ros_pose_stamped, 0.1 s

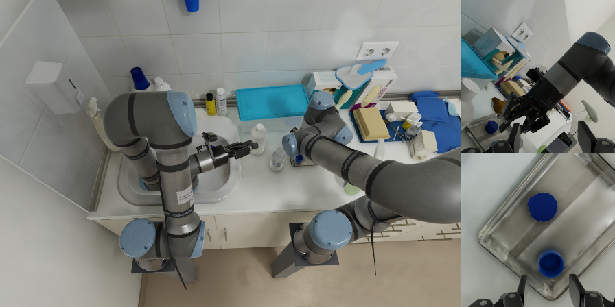R 380 -311 81, -1 0 -100, -73 -69 1, 45. L 320 -84 230, 34 -94 0, -67 -24 70, 60. Camera -195 12 1015, 52 -1 -85, -4 -100 -1
right_pose: {position: {x: 0.3795, y: -0.3111, z: 0.0807}, orientation: {x: 0.918, y: -0.396, z: -0.004, w: 0.002}}
right_gripper: {position: 0.0449}
left_pose: {position: {x: 0.3204, y: -0.0842, z: 0.2303}, orientation: {x: 0.691, y: -0.155, z: 0.379, w: 0.595}}
left_gripper: {position: 0.0604}

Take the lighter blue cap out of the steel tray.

right_pose: {position: {x: 0.3761, y: -0.3145, z: 0.0788}, orientation: {x: 0.921, y: -0.388, z: -0.001, w: 0.001}}
right_gripper: {position: 0.0452}
left_pose: {position: {x: 0.3202, y: -0.0844, z: 0.2303}, orientation: {x: 0.691, y: -0.155, z: 0.379, w: 0.596}}
left_gripper: {position: 0.0602}
